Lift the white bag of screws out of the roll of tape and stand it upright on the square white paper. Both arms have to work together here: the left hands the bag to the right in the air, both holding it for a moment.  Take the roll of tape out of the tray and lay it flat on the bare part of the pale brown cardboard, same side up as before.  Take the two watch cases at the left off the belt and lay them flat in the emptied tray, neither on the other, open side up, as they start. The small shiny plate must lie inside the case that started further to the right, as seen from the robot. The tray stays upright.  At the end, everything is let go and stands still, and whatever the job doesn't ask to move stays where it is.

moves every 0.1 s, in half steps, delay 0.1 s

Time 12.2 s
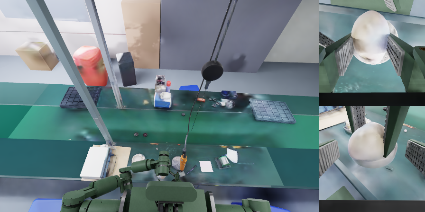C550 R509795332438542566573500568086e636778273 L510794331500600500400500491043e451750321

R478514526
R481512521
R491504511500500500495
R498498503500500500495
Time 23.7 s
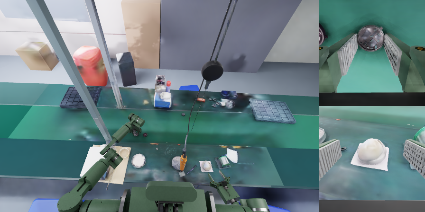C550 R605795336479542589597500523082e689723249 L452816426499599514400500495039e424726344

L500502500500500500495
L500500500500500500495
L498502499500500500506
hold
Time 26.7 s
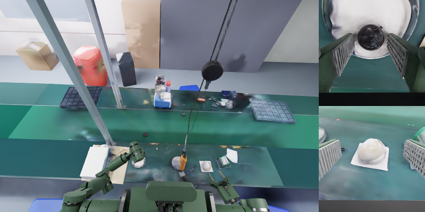C550 R605795336479542589597500523083e689723249 L462814369499599515400500494048e411766319

hold
hold
hold
hold
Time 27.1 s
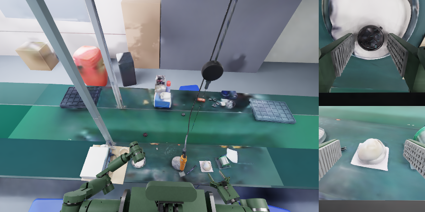C550 R605795336479542589597500523083e689723249 L462814369499599514400500494048e412766319

L500486500
L500474500
L501462503
L501452505
L508460533501500498513
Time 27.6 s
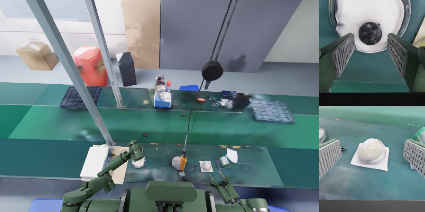C550 R605795336479542589597500523083e689723249 L462806369499599514400500495048e414763322

L514474559503500499513
L516486584504500500510
L519492602
L519496606
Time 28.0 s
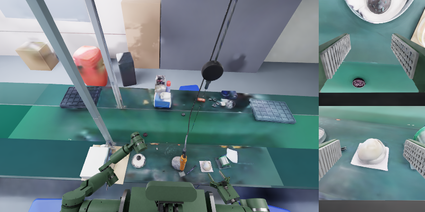C550 R605795336479542589597500523083e689723249 L466803386500599516400500495059e418754330

L517498608503500502500
L519500609
L519504606504500500500
L517506594
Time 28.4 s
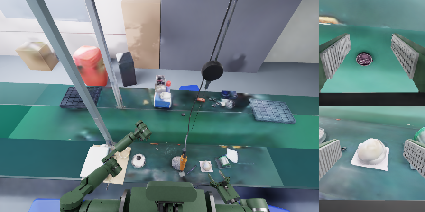C550 R605795336479542589597500523083e689723249 L470804410499598519400500495059e425739338

L516506586504500500500
L510506557
L508502533
L504500514
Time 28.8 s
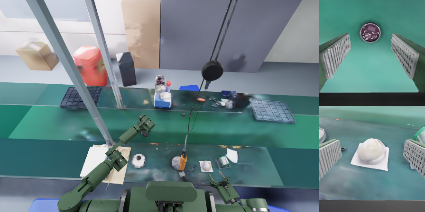C550 R605795336479542589597500523083e689723249 L472806424499598520400500494059e433726342

hold
hold
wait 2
L500514500500500500495
L499526502500500500495
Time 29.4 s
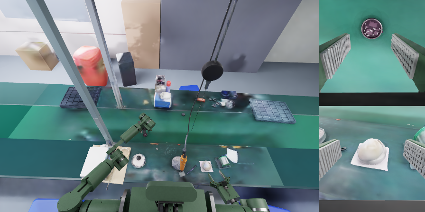C550 R605795336479542589597500523083e689723249 L473807424499598520400500494059e435723342

L497540501500500500494
L497548501
L498536499
L500520500
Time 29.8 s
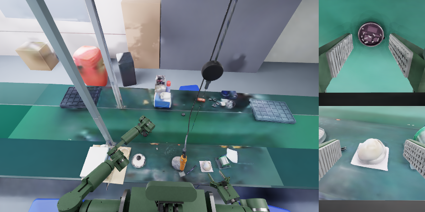C550 R605795336479542589597500523083e689723249 L472815424499598521400500494053e436724341

L500510500500500500495
L501500498500500500495e496510500
L500500500500500500492
L500500500500500500492
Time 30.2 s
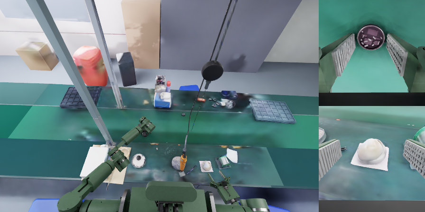C550 R605795336479542589597500523083e689723249 L472816424499598520400500494046e437724341

L500500500500500500492
L500500500500500500492
L500500500500500500492
L500500500500500500495
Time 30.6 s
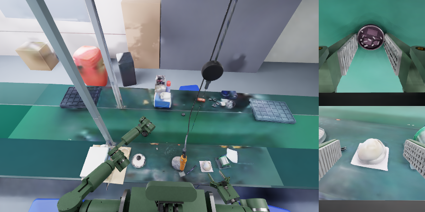C550 R605795336479542589597500523083e689723249 L472816425499598521400500494039e437724341

L500486500500500500506
L500472500
L499458495
L498448487
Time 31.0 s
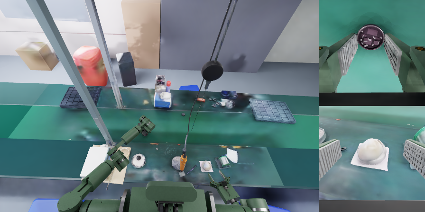C550 R605795336479542589597500523083e689723249 L472810424499598520400500494039e434727341

L494464452
L489480417
L486498399
L485502389
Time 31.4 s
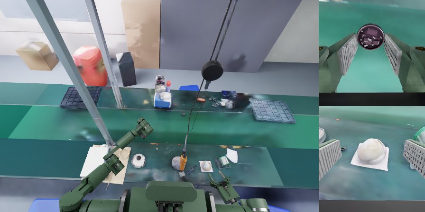C550 R605795336479542589597500523083e689723249 L470804408499598521400500494039e425742337

L484504386
L486506387
L487504385
L485504384
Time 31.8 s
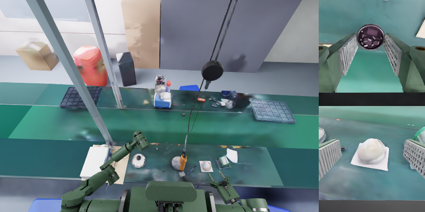C550 R605795336479542589597500523083e689723249 L466804382499598521400500494039e418758326

L485504389
L488506395
L491516418
L493524440
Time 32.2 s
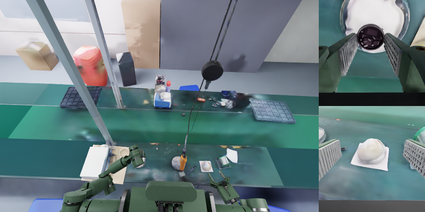C550 R605795336479542589597500523083e689723249 L463806361499598521400500494039e415768316

L495532469
L498538492e499522467
L498530499e508520470
L502522497
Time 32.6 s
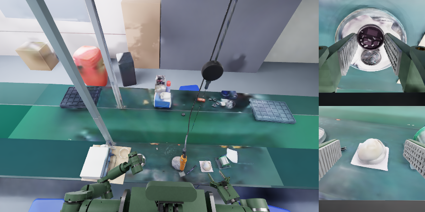C550 R605795336479542589597500523083e689723249 L463812357499598521400500494039e414773310

L501510498500500500514
L498502499500500500509
L500500500500500500506e513506489
Le513506489
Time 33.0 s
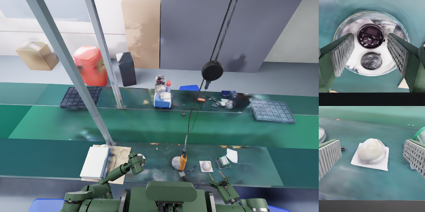C550 R605795336479542589597500523083e689723249 L463814357499598521400500494048e414774308

hold
hold
hold
hold
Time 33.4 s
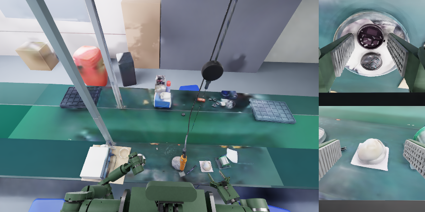C550 R605795336479542589597500523083e689723249 L463814357499598521400500494048e415774307

L500486500
L500472500
L504462505500496500500
L504454509497492501500
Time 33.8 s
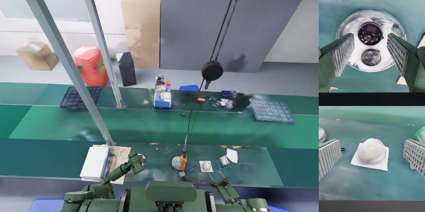C550 R605795336479542589597500523083e689723249 L463809357499598520400500493048e420772309

L515466530492468498495e568474519
L527480549489444496495e582464523
L535490555485434494492
L537496564483426493492
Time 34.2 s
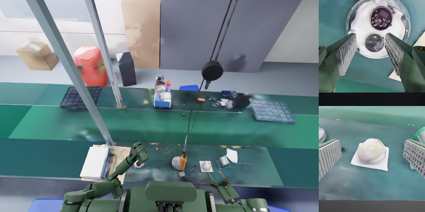C550 R605795336479542589597500523083e689723249 L467804366495599511410500457041e433765315

L542498559485424491492
L546498555487424487495
L552502549489424484500e526448531
L555506544490424485500e513456529
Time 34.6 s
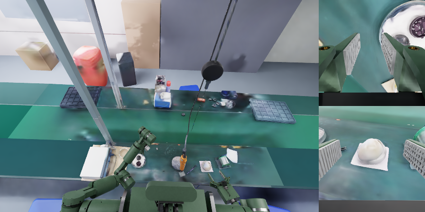C550 R605795336479542589597500523083e689723249 L478805378503600498451500413031e445753321

L555508540493424484500
L562508532497424482500
L563510528499432483500
L559512521500438484500e502512489
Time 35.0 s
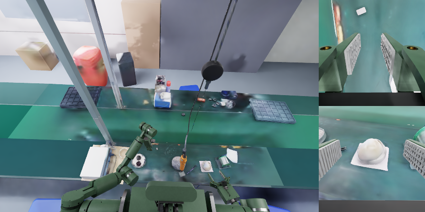C550 R605795336479542589597500523083e689723249 L491807387517599501507500400030e448748322

L540508512502458489500e489518496
L519508507500478496500
L511504502499488497500
hold
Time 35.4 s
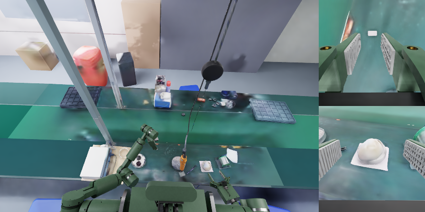C550 R605795336479542589597500523083e689723249 L497808389521597506530500405030e449749321

hold
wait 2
L508506502498500508495
L517512503495500516495
L519524504495500520493
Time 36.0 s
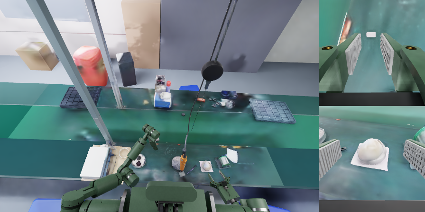C550 R605795336479542589597500523083e689723249 L499810389516599504530499405024e450745323

L520534505495500520500e512428539
L511526504498500511500e497460528
L497516505
L500512500
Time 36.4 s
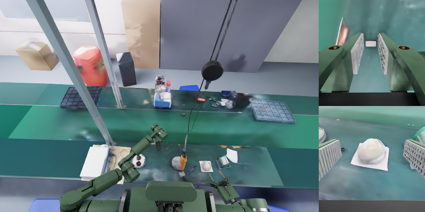C550 R605795336479542589597500523083e689723249 L502816390507600502530500405021e452737328

L498506499
hold
Le490498508
Le490498508
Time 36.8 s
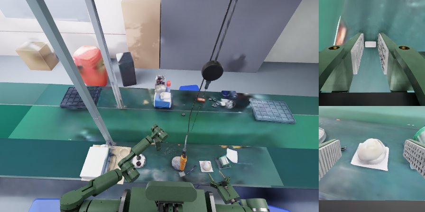C550 R605795336479542589597500523083e689723249 L502816389507600502530500405021e452737328

hold
hold
hold
hold
